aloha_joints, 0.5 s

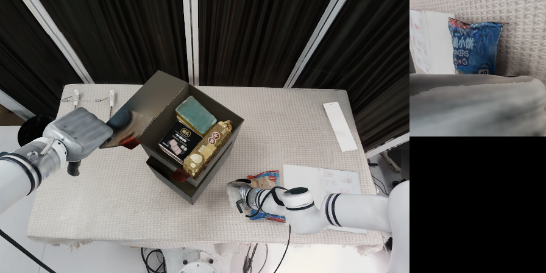R joints 76 -71 4 -102 -125 -13 2, 332 -179 47, 0 -68 -73, 0 73 -68, 65, tips -22 88 124, -33 140 138, -31 81 79, -47 80 71, -69 77 75. L joints -36 -42 -99 -118 -86 70 160, 365 236 354, -22 12 -97, 85 -46 -25, 85, tips 11 77 134, 24 148 145, 27 77 83, 41 81 70, 58 76 64. Camera 210 1 861, 37 -2 -93, 1 -100 2
[-0.626, -0.729, -1.731, -2.061, -1.503, 1.217, 2.787, 0.84, 0.011, 0.077, 0.134, 0.024, 0.148, 0.145, 0.027, 0.077, 0.083, 0.041, 0.081, 0.070, 0.058, 0.076, 0.064, 1.330, -1.232, 0.069, -1.781, -2.185, -0.229, 0.042, 0.64, -0.022, 0.088, 0.124, -0.033, 0.140, 0.138, -0.031, 0.081, 0.079, -0.047, 0.080, 0.071, -0.069, 0.077, 0.075]

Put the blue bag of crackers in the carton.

[-0.626, -0.729, -1.731, -2.061, -1.503, 1.217, 2.787, 0.82, 0.011, 0.077, 0.135, 0.024, 0.148, 0.145, 0.027, 0.077, 0.083, 0.041, 0.081, 0.070, 0.058, 0.076, 0.064, 1.295, -1.270, 0.085, -1.753, -2.220, -0.243, 0.043, 0.61, -0.022, 0.088, 0.124, -0.033, 0.140, 0.138, -0.031, 0.081, 0.079, -0.047, 0.080, 0.071, -0.069, 0.077, 0.075]
